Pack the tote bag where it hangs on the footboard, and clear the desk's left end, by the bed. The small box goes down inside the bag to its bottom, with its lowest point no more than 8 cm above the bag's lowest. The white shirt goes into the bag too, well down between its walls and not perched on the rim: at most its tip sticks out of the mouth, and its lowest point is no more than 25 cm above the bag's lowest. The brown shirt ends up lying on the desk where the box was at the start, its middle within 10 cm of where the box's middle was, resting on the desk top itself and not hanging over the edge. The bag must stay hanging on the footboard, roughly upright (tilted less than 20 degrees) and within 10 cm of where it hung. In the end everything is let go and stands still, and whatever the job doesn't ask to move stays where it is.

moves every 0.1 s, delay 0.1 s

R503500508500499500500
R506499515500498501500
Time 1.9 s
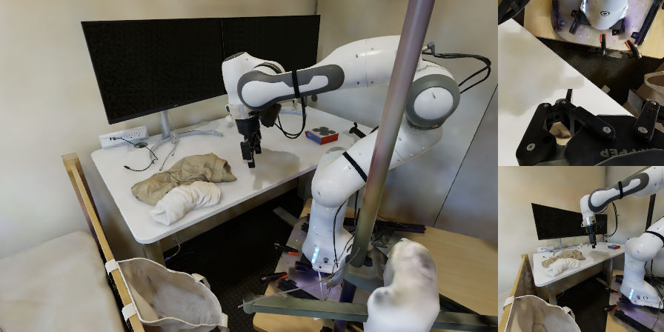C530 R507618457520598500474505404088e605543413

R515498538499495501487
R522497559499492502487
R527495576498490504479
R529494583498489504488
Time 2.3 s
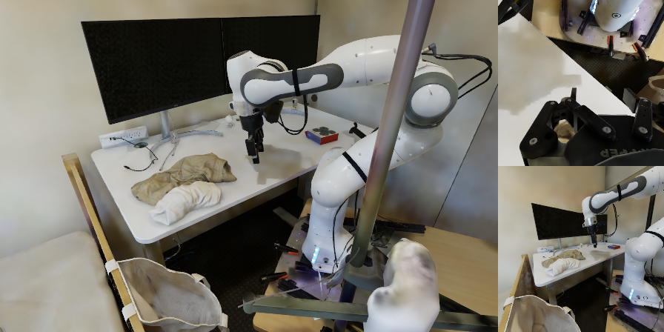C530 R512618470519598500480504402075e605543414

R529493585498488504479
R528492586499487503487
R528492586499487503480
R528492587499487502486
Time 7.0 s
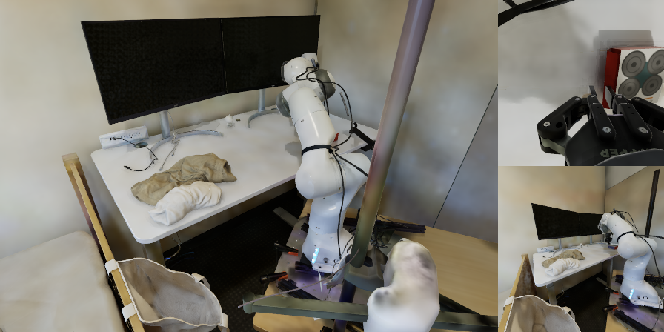C530 R583641597511596475545473415022e551570497

R509509493497498496500
R508508495498499496500
R507507495499499497500
R506506495
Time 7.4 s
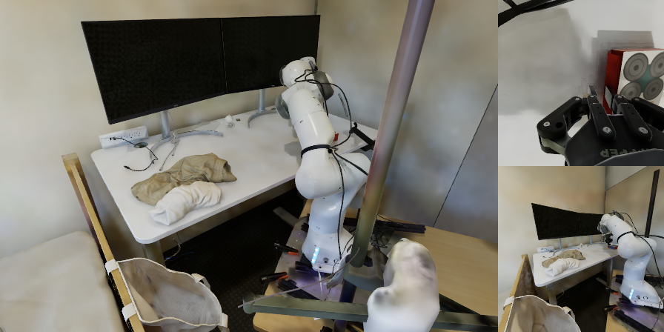C530 R584644596513595472545470416022e550572498

R506507495
R506508495
R507510495
R507511495501499497500
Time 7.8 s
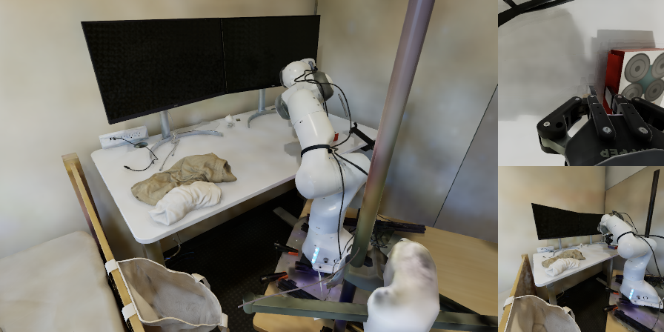C530 R585646595512595471545469416022e550572499

R506508496501499497500
R505505496501498497500
R503502497501498497477
R503501497501498497477
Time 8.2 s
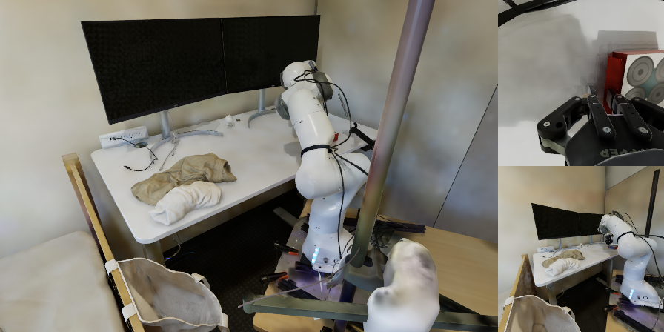C530 R585648594512595471545469416020e550572499

R503501497501499497480
R503501497501499497490
R502502497501499498493
R502503496501500499494
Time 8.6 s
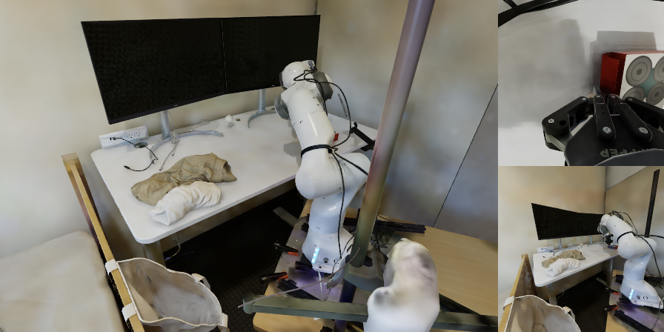C530 R586647595515595472546468417006e550571498

R501503496500501500494
R501503496
R501503496
R501503497
